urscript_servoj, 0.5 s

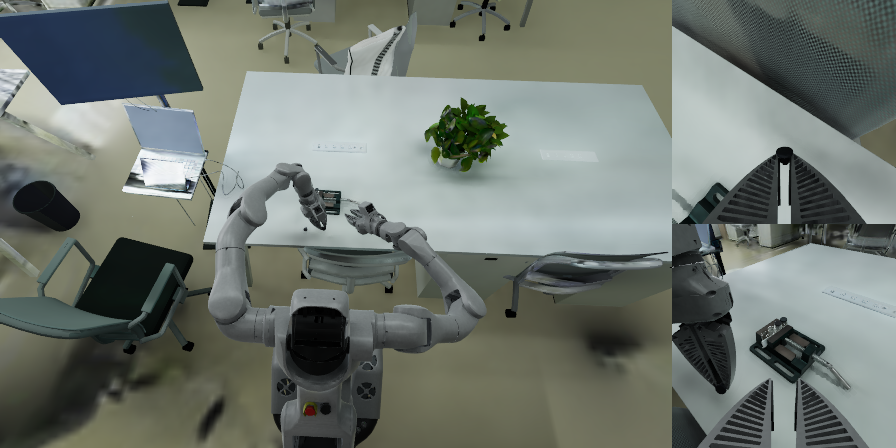R joints -34 -54 -28 -122 60 -49 -5, 574 -78 151, 60 50 -62, 64 -77 -1, 24. L joints -42 11 137 -45 -31 -36 -54, 555 43 71, -9 -24 -97, -56 82 -15, 10. Camera -189 -41 1448, 48 1 -88, 4 -100 1
servoj([-0.5851, -0.9505, -0.4906, -2.1314, 1.0480, -0.8614, -0.0790]) # right
rq_move(203) # right
servoj([-0.7345, 0.1998, 2.3885, -0.7869, -0.5490, -0.6301, -0.9381]) # left
rq_move(234) # left

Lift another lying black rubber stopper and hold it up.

servoj([-0.6898, 0.4053, 2.3024, -0.8537, -0.7108, -0.5422, -0.9424]) # left
rq_move(242) # left
